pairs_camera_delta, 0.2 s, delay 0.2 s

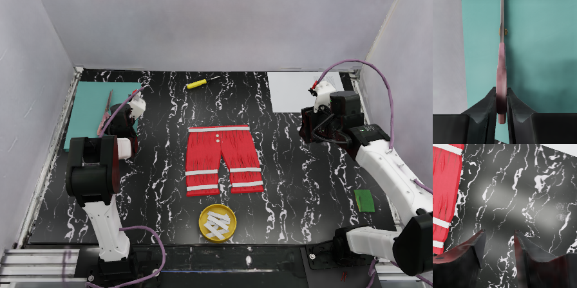R 271 -43 938, -29 -25 93, 94 -28 21, 34. L -370 -73 1084, -45 -45 77, 65 43 63, 9. Camera 945, 2 -53 -85

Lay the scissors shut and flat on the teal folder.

R: position x=+0 y=+0 z=+0 grip=-1 | L: position x=+1 y=+8 z=+1 rotation rx=-0.1 ry=-0.5 rz=-0.1 grip=-9
